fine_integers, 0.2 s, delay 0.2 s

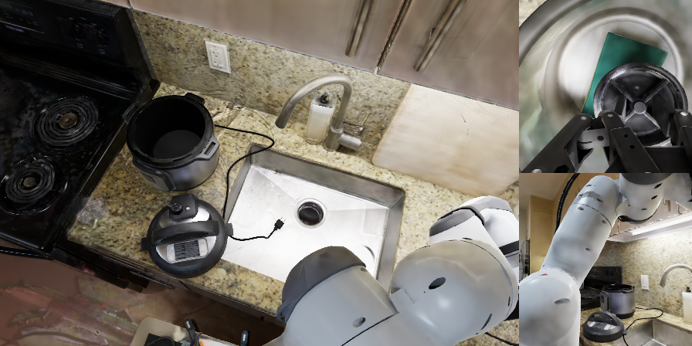R 416 -472 242, -1 2 -100, -39 92 3, 26. Camera 142 -7 1114, 44 11 -89, 26 -97 0
41567,-47162,24240,6237,-30690,-391,2610

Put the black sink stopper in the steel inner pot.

41730,-47763,21520,6379,-30733,54,28
